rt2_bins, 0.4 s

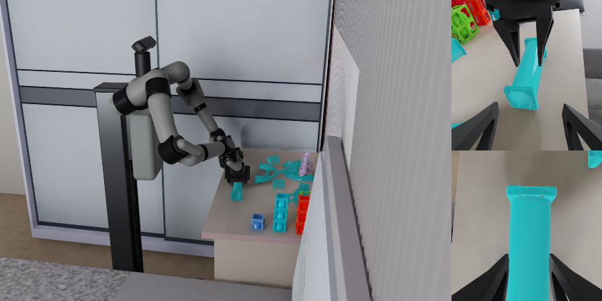R 354 38 45, -2 50 -87, 100 3 0, 37. L 322 154 77, 24 -92 -31, -97 -19 -18, 59. Camera 480 -1755 855, -9 93 -34, 100 10 0

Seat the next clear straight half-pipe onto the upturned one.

0 127 125 123 128 128 128 182 128 128 128 128 128 128 85
